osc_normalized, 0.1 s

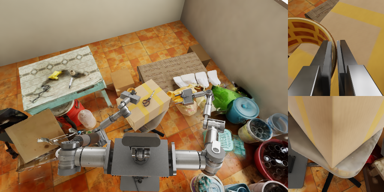R 583 -326 151, 0 85 -52, 100 -1 -2, 79. L 576 70 259, 72 -28 -63, -37 -93 -1, 4. Camera -92 -6 1440, 48 0 -88, 3 -100 2

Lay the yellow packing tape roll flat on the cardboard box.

[0.000, 0.000, 0.000, 0.000, 0.000, 0.000, -1.00, -0.032, -0.034, -0.023, 0.006, 0.006, -0.015, 1.00]
